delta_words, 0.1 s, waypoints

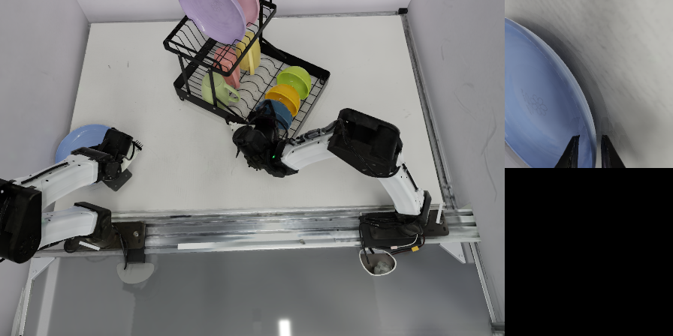R 29 883 573, 15 11 98, 20 97 -14, 7. L -423 983 415, -34 88 32, 68 47 -56, 22. Camera 1009, -1 92 40, 100 2 0

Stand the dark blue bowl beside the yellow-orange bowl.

R left 5 down 2 near 1 ccw 1 tipleft 1 close 7 L right 3 down 3 away 1 tipright 2 close 7
